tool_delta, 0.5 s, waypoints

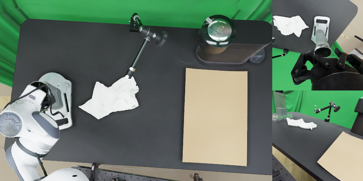R -389 1142 143, -10 95 30, -96 -1 -27, 82. Camera 1426, -1 99 16, 100 1 0

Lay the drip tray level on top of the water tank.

R514498431501501499501
